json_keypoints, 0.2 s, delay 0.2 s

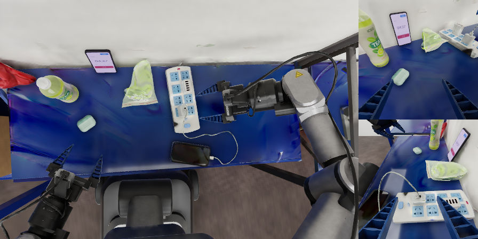R 364 -175 147, -13 84 -52, 99 14 -3, 70. L 214 195 117, 84 -34 -42, -37 -93 0, 90. Camera 297 -15 870, 3 -12 -99, 0 -99 12
{"right": {"points": [379.5, -275.9, 208.9, 319.3, -180.8, 147.8, 408.1, -168.4, 145.4]}, "left": {"points": [113.3, 236.1, 167.8, 193.6, 144.2, 117.2, 234.6, 246.5, 116.7]}}

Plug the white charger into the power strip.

{"done": true}
